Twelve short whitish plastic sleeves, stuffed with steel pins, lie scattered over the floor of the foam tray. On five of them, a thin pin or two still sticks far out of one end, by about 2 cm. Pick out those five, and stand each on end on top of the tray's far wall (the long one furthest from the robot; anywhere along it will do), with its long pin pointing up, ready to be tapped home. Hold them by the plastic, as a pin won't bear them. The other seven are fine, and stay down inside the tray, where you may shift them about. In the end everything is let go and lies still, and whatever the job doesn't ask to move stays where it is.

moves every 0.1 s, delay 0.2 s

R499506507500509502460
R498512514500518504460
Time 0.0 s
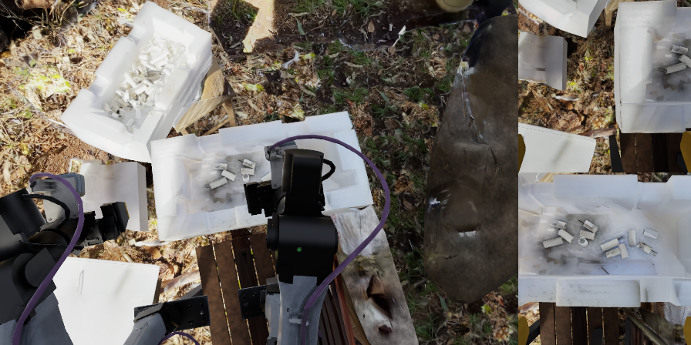C577 R515647275490588547598501519093 L420647261492588547599500516093

R489529522499527506461
R481541529498533508482
R473553532497536508490
R471557534498539507500
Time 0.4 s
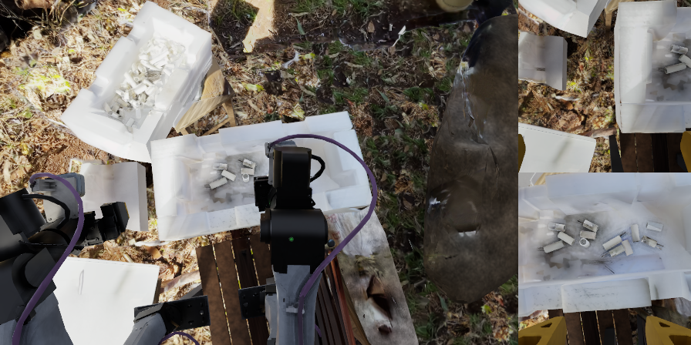C577 R512653277493590544600505506041 L420647261492588547599500516093

R468559533500540505500
R467559532502541503500
R467560531504541502500
R467560530506541501500
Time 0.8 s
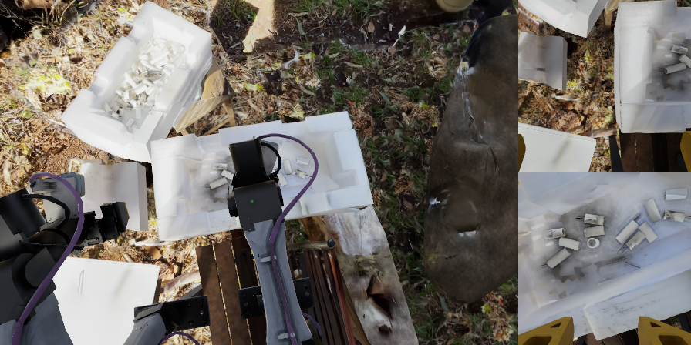C577 R500675283501594535597508476036 L420647261492588547599500516093

R467561527509541500500
R466560524511541498500
R466561520514540497500
R466561518515538496500
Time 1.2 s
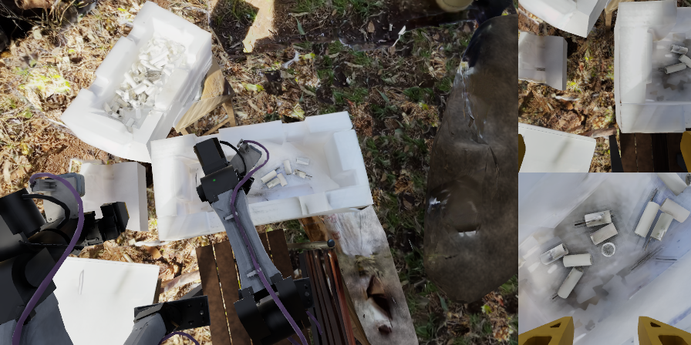C577 R487697289513594531583507445036 L420647261492588547599500516093

R471554513516533496500
R476547511515528495500
R482529510513519496500
R487518509510512495500
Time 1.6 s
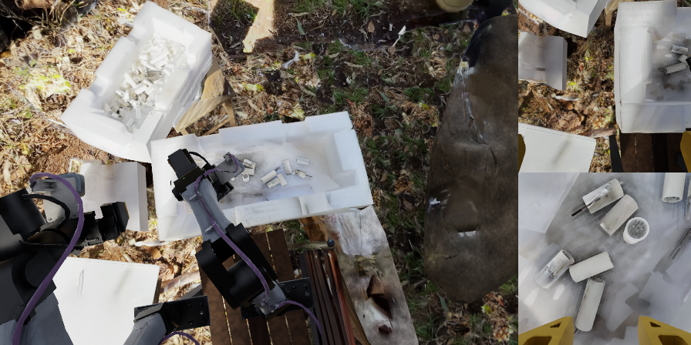C577 R475719291527591531564507423036 L420647261492588547599500516093

R494505507507507496500
R499499506506504496500
R502497505504503496500
R502497504503502496500
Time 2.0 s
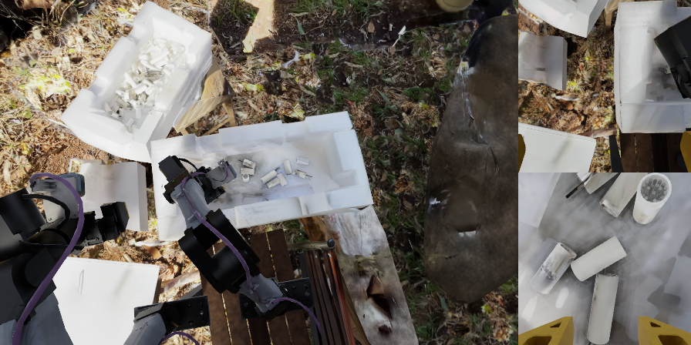C577 R471727292532589533555511417036 L420647261492588547599500516093

R502497503503501496500
R502497503502501496500
R502498502502501496500
R502499500501500497500
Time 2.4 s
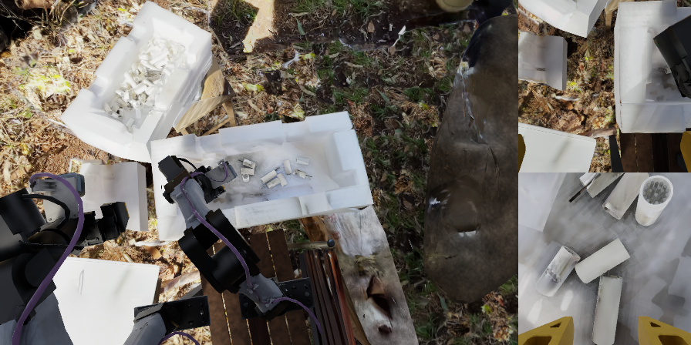C577 R471726293533588534553513416036 L420647261492588547599500516093

R503501497499500497500
R504501496
R504501496
R503501496
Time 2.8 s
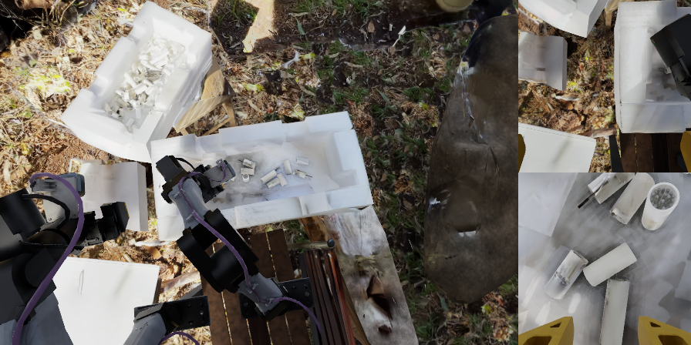C577 R470726294534586537553514417036 L420647261492588547599500516093

R502501497
R501500498
hold
hold
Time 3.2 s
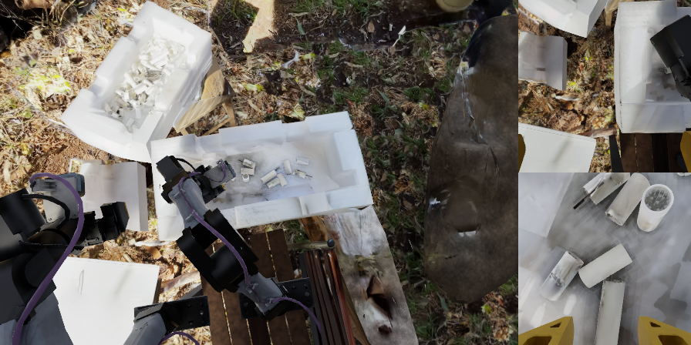C577 R471726294535586536553513416036 L420647261492588547599500516093

hold
hold
hold
R500510501
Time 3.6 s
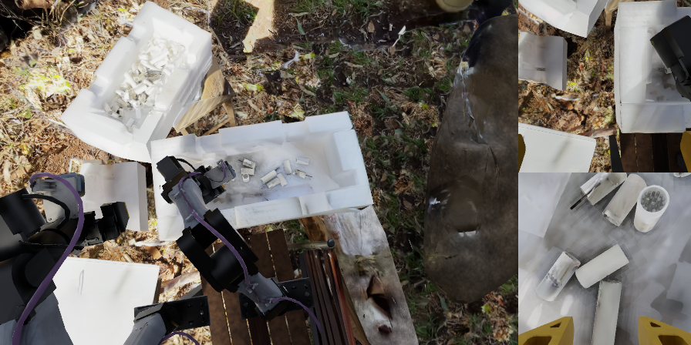C577 R471726293536586535553512416036 L420647261492588547599500516093

R500519501
R500524502
R499518503
R499515505502501502500
R499514505503501502500
R500516505502501502500
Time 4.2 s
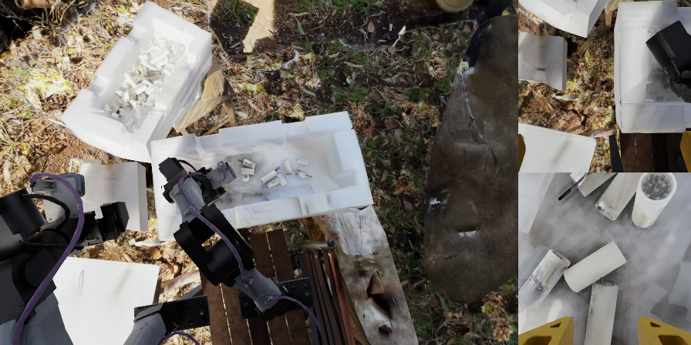C577 R471731293537587533554509416036 L420647261492588547599500516093

R500514505502501502500
R500512505503501502500
R500512506503501503500
R501512506503501502500
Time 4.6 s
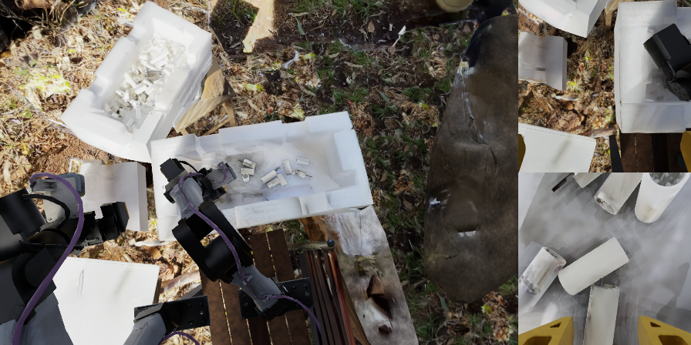C577 R471735293538587533554508416036 L420647261492588547599500516093

R502511505502501502500
R502508503
R501505503502500502500
R501504503502500502500
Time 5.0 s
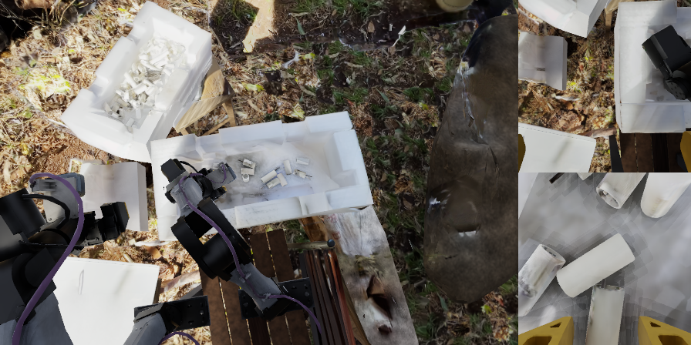C577 R471737294537587533554509416036 L420647261492588547599500516093

R502504503
R502504502
R502503502
R502502502
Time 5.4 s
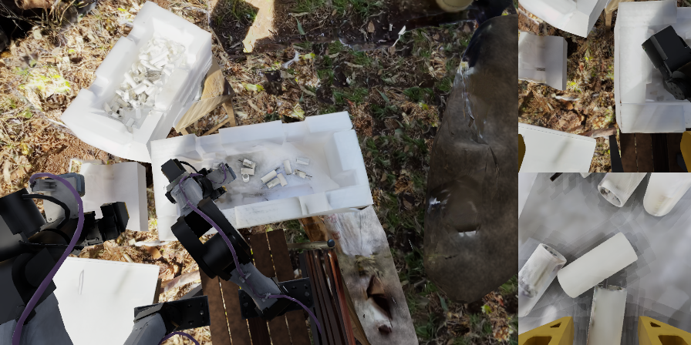C577 R471738294537587534554510416036 L420647261492588547599500516093

R501501502
R501500501
hold
hold
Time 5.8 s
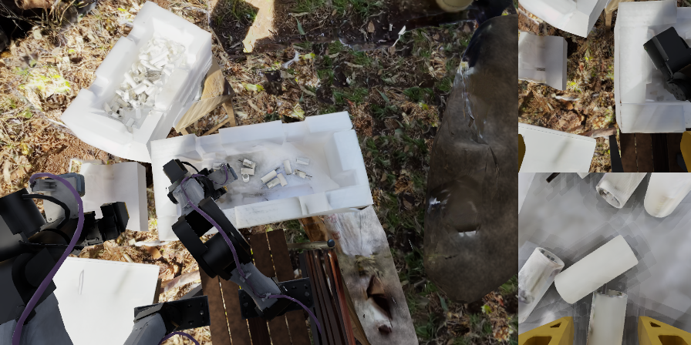C577 R471738295536586535553512416036 L420647261492588547599500516093

hold
R500499500500500500464
R500499500500500500464
R500499500500500500479
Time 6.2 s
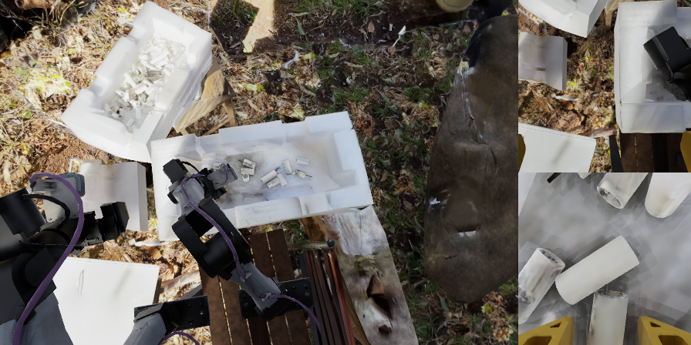C577 R471738295536586535553512416029 L420647261492588547599500516093

R500499500500500500480
R500499500500500500480
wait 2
R497491499500500503490
R493482499500500506490
R495467500494506516490
R496453501489512526490
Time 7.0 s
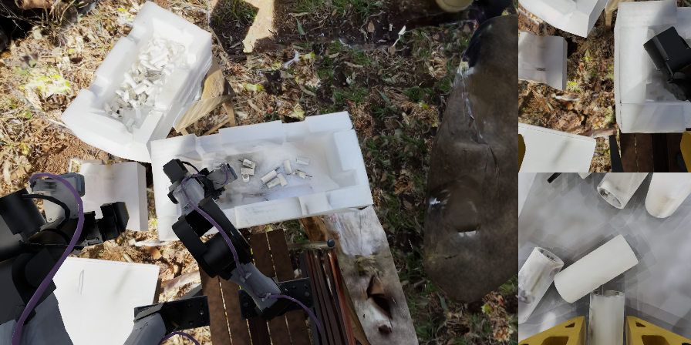C577 R471738295536587535553512416020 L420647261492588547599500516093

R507438511487520538490
R512430519487525546490
R519430523490526551490
R520432522492525553490
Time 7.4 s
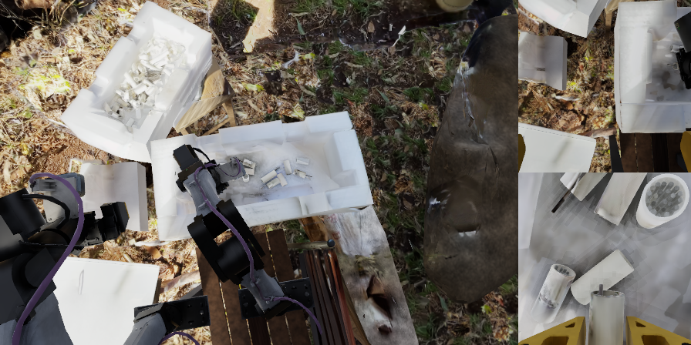C577 R475728298519595524538515409020 L420647261492588547599500516093

R520433521495522554490
R519431525498521556490
R521430530502520557490
R523429535505519558490
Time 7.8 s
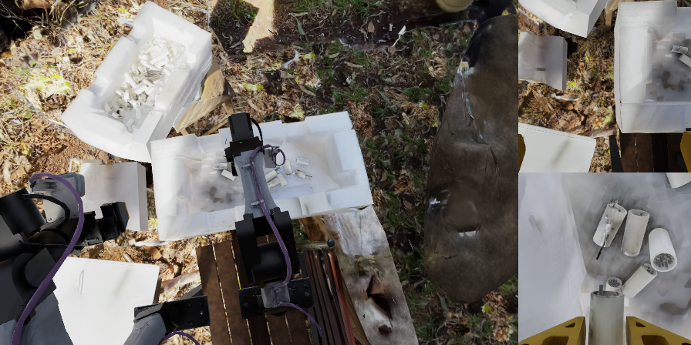C577 R491713308481596519500519402020 L420647261492588547599500516093

R527437541507518557490
R531447547508516556490
R527478545507513549490
R524502541506510542490
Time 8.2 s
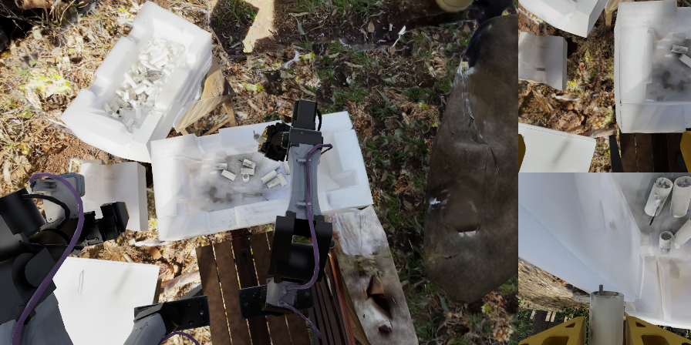C577 R508698319445576534465516408020 L420647261492588547599500516093

R509512528506505528490
R500513519506502518490
R492505511505499511490
R491506505502498509490
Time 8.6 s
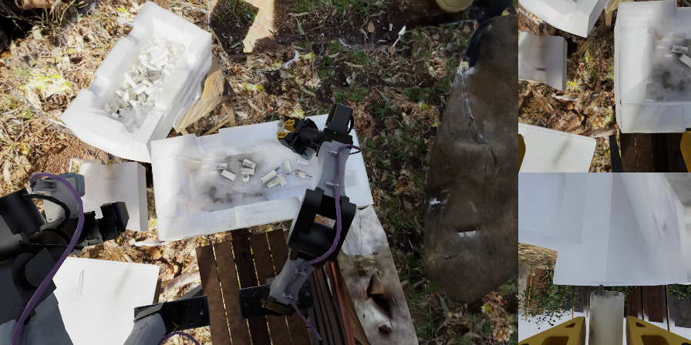C577 R520704328430557544448503415020 L420647261492588547599500516093

R490505503501498508490
R491505501500499508490
R491505501499499507490
R492505501498499506490
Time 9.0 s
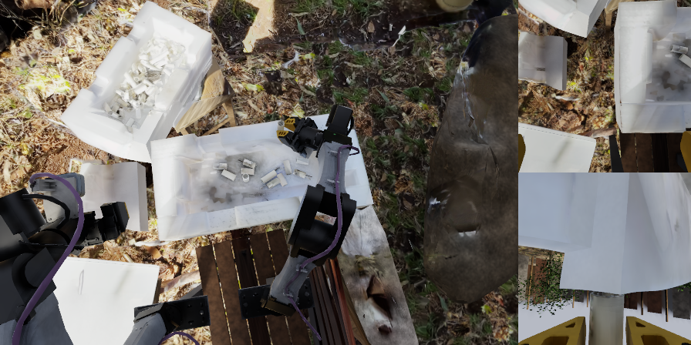C577 R519705329428552546448505415020 L420647261492588547599500516093

R492505500498499506490
R492505500498499506490
R493505500498499505490
R494505499498499504490
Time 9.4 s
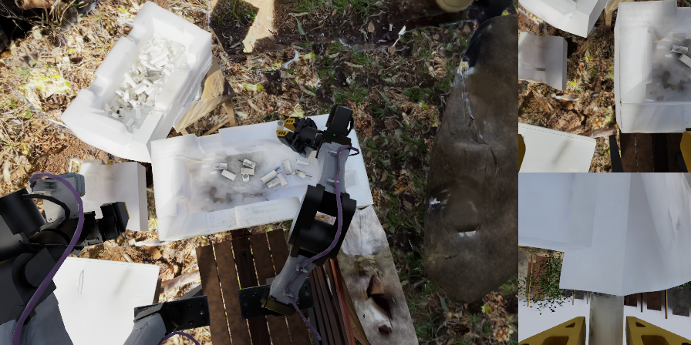C577 R519705330427551546448504414020 L420647261492588547599500516093

R496505499498499502490
R497505499
R498504499
R499504499
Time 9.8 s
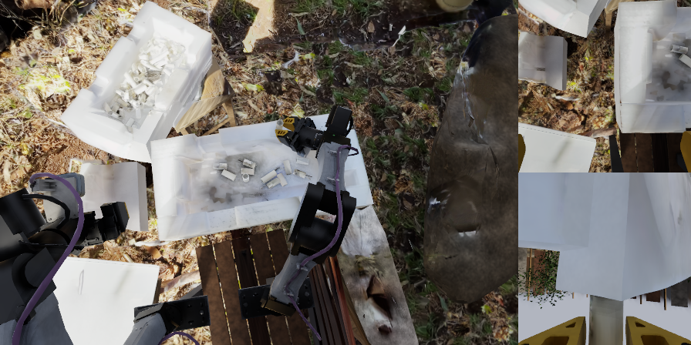C577 R518705330425547546449503414020 L420647261492588547599500516093

R499504499
R499504499
R499504499
R499504499
R499504499
R499504499
R499503498
R499503498
R500503498
R500503498
R500503498
R500503498
R499503498
R500503498498501500527
R500503498498501500527
R500501499499500500523
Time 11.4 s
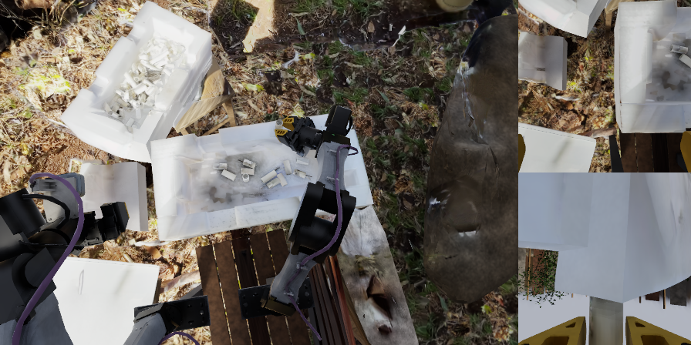C577 R518705330425547546449503414022 L420647261492588547599500516093

R502492501
R502492501
R502492502
R508493493499500500500
R514493484496500499500
R524492475489501488500
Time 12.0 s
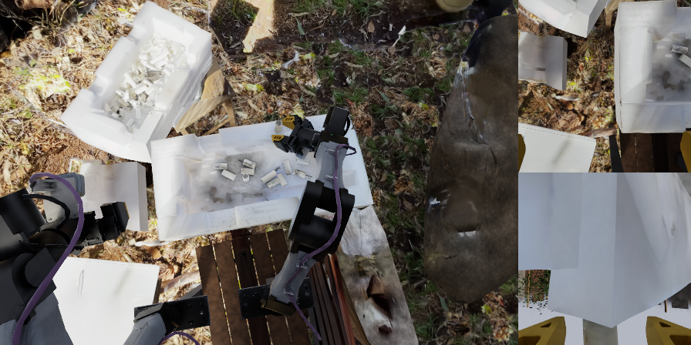C577 R517707329425549544449500414046 L420647261492588547599500516093

R533491468483502478500
R544489462478503462500
R552486456476503449500
R553484459482500444500
